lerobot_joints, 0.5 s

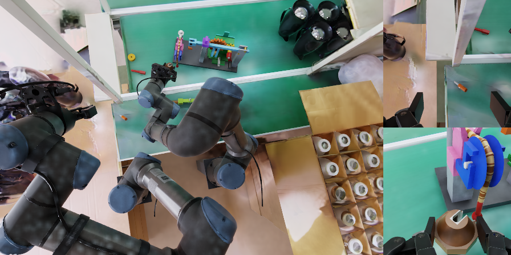R joints -40 -124 -120 -11 31 71, 626 -58 59, 74 -46 -50, -52 -85 1, 50. L joints -41 -48 -117 -86 68 45, 349 283 378, 47 -2 -88, -1 -100 2, 78. Camera 140 -14 994, 13 -11 -99, -18 -98 8
{"right_j1.pos": -40.4, "right_j2.pos": -123.8, "right_j3.pos": -119.9, "right_j4.pos": -11.2, "right_j5.pos": 31.1, "right_j6.pos": 70.9, "right_grip.pos": 57, "left_j1.pos": -40.9, "left_j2.pos": -48.0, "left_j3.pos": -117.0, "left_j4.pos": -86.5, "left_j5.pos": 68.2, "left_j6.pos": 44.9, "left_grip.pos": 89}

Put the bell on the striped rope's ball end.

{"right_j1.pos": -40.7, "right_j2.pos": -123.3, "right_j3.pos": -119.7, "right_j4.pos": -12.8, "right_j5.pos": 30.8, "right_j6.pos": 72.8, "right_grip.pos": 12, "left_j1.pos": -40.9, "left_j2.pos": -48.0, "left_j3.pos": -117.0, "left_j4.pos": -86.5, "left_j5.pos": 68.2, "left_j6.pos": 44.9, "left_grip.pos": 88}
